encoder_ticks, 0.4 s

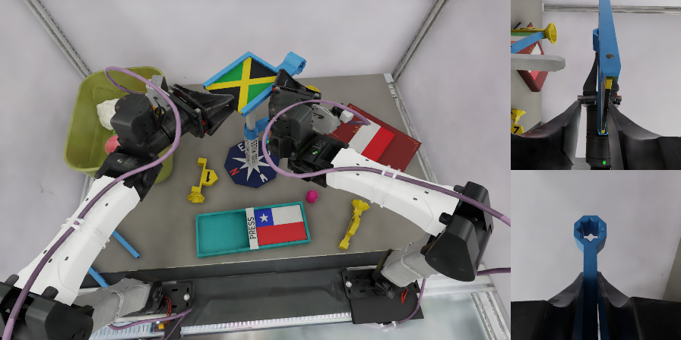R joints 48 93 77 10 67 98, 421 -64 368, 94 -33 -6, -4 7 -100, 14. L joints -20 74 62 7 26 -87, 357 70 366, 70 -71 -9, 6 -7 100, 30. Camera -33 32 816, 45 -3 -89, -7 -100 -1
2590,3106,2929,2159,2808,3162,14,1823,2891,2751,2129,2339,1060,30

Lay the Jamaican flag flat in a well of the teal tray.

2590,3106,2929,2160,2808,3162,0,1811,2906,2776,2135,2318,1056,30
